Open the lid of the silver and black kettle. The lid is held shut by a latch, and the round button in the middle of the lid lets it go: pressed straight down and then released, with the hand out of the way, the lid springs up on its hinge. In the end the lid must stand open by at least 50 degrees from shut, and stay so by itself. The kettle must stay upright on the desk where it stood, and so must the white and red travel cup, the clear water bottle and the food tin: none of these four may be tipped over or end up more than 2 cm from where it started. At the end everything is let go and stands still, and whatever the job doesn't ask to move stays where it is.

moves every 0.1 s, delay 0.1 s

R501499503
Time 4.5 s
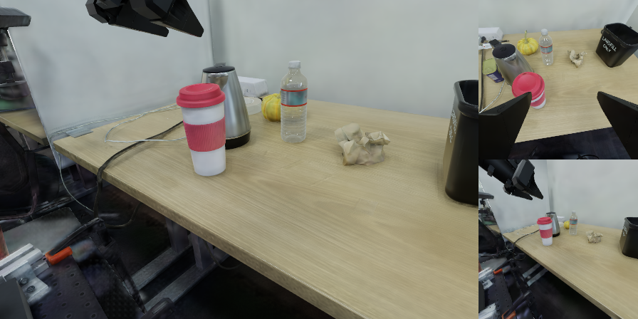C526 R482505363559563551566498425086

R505497512500498500500
R509495526500496500500
R512494538500494500500
R514495550501493500500
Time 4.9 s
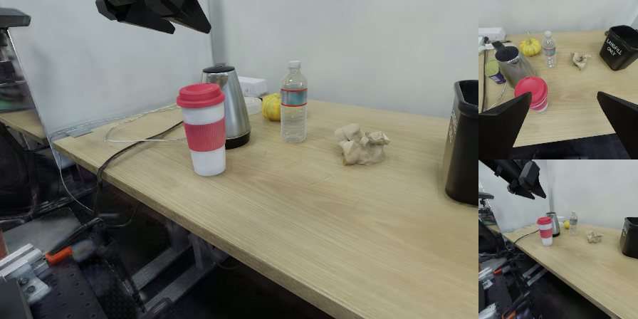C526 R485504372556563553570498428086

R515497559501492500500
R514502567501491500500
R510507571501490499500
R507513574501490500500
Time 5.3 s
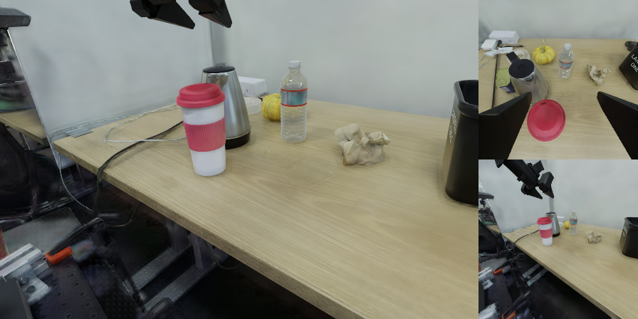C526 R490506401548563561579499439086

R502517572501491500500
R498519568501491500500
R495521560500492500500
R494519549500494500500
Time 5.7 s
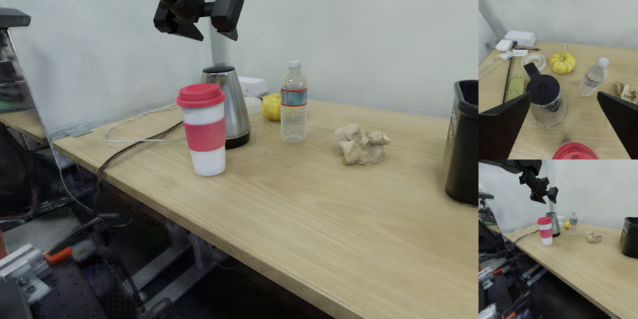C526 R490514425541563566585499448086

R494516536501496500500
R496510521501497499500
R499504508
hold
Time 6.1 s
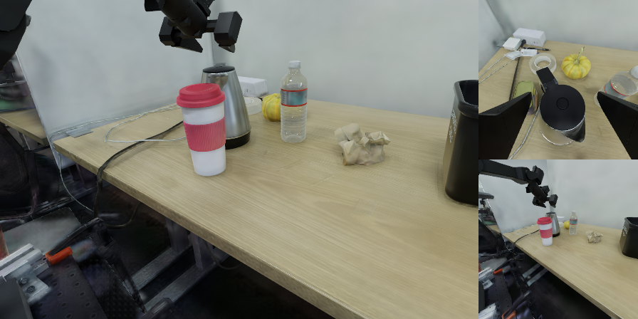C526 R488519435538562568588499452086

hold
hold
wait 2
R500502500500501500460
R500504500500501500460
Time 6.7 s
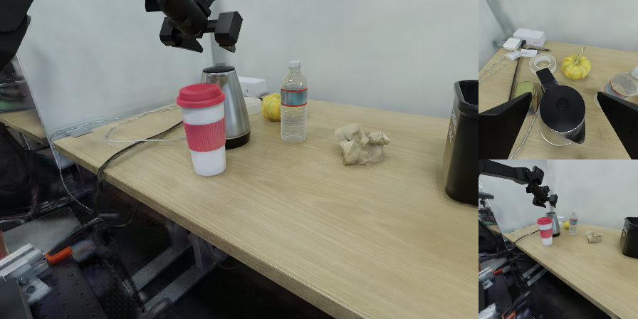C526 R488519435538562569588499452071

R499504501499500501460
R499504501500500500460
R500504500500500500472
R499505500500500500486
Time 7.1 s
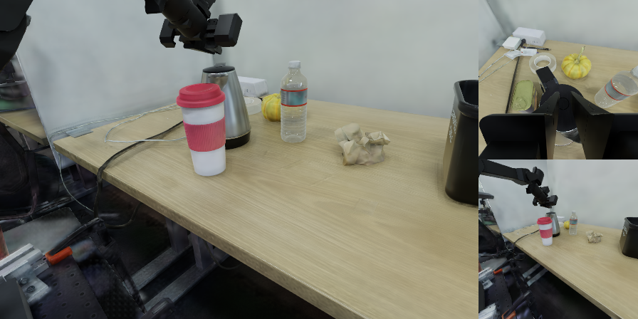C526 R488521435538562568588499452000

R499504500
R499505501
R500504501
R500505500
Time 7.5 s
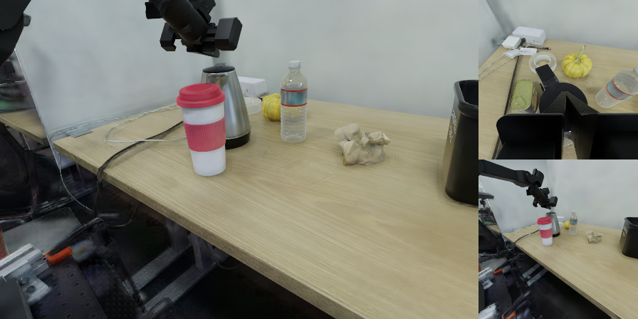C526 R488522435538562569588499452000

R500505500
R500504500
R500503500
R500505500
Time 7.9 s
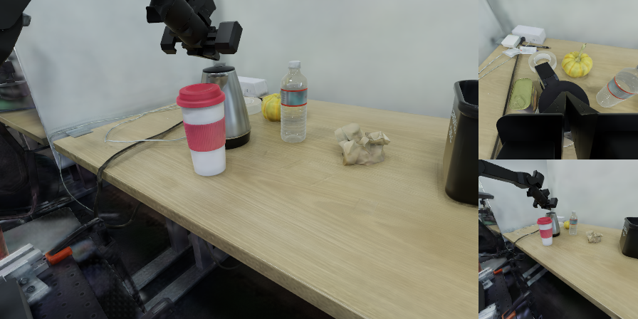C526 R488524435538562568588499452000

R499504500
R500503500
R500504500
R500502500
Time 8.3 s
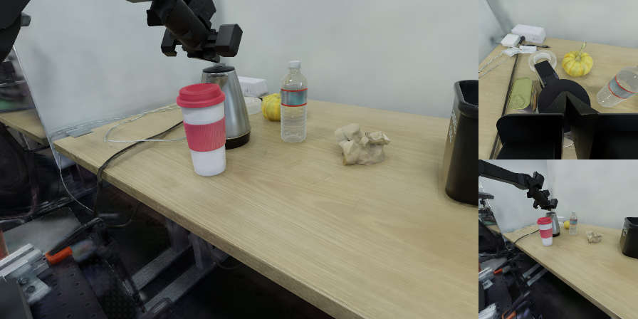C526 R488525435538562568588499452000

R499504499
R499504499
R501504500
R500505501
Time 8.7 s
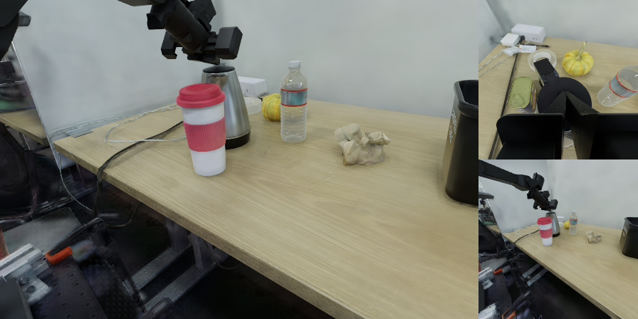C526 R488526435539562569588499452000

R500505500
R500505500
R500500500
hold
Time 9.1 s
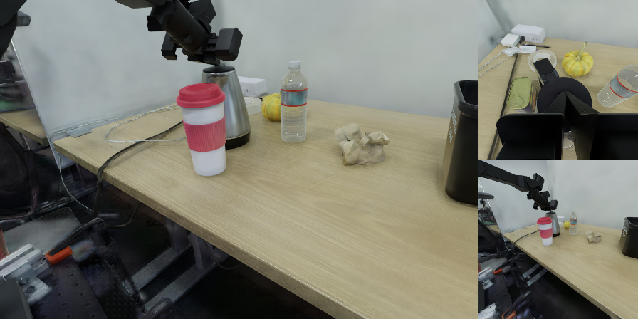C526 R488527435539561569588499452000

hold
hold
hold
R500492498
R499485496
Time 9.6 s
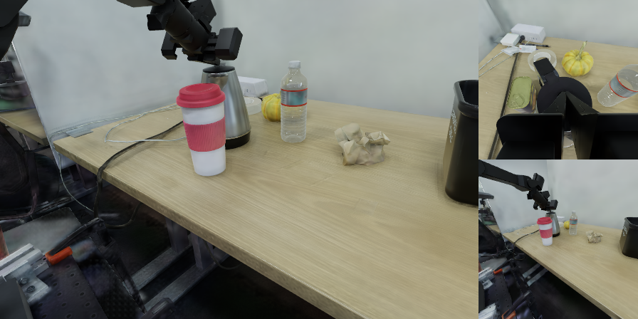C526 R487526435538562568588499452000

R496474483501500499540
R493466472501500499540
R492468469500500500540
R492470472500500500540
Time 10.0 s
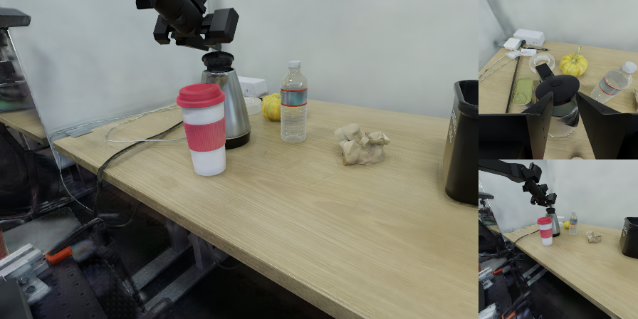C526 R485513425539561569587499451053

R495484484500500500539
R498495495500500500527
R500500500500500500506
hold
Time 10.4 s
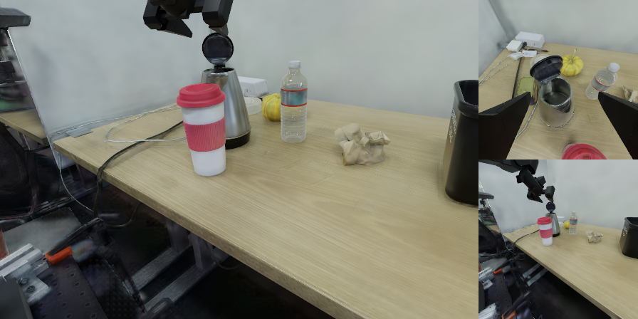C526 R485510422539561569587499451086

hold
hold
hold
hold
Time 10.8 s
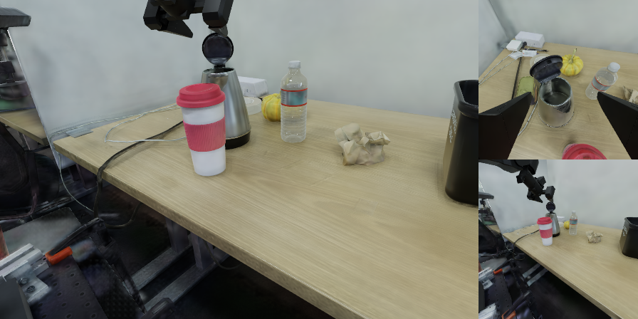C526 R485510422539561569587499451086

hold
hold
hold
hold
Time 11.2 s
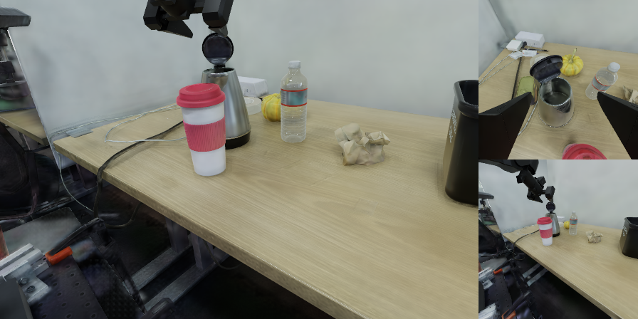C526 R485510422539561569587499451086

hold
hold
hold
hold
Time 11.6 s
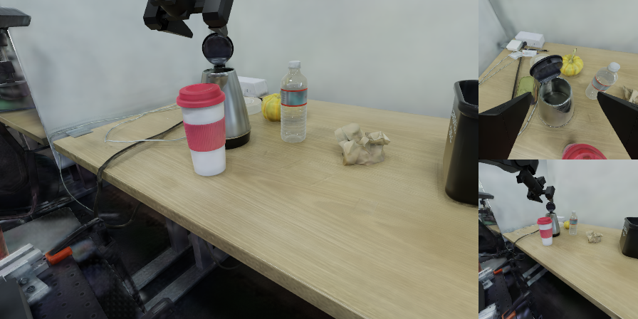C526 R485510422539561569587499451086

done
